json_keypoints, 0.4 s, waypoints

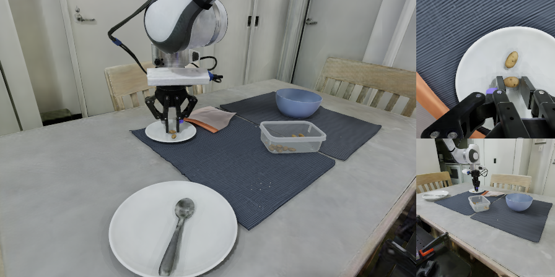R 717 168 25, -1 -1 -100, 46 89 -1, 25. Camera 194 504 324, 66 -59 -47, -65 -76 5
{"arm": {"points": [718.4, 168.7, 144.6, 706.8, 148.1, 24.8, 727.5, 187.6, 24.3]}}

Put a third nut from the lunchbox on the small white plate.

{"arm": {"points": [721.1, 167.8, 235.4, 709.7, 145.4, 115.4, 733.0, 190.2, 115.4]}}
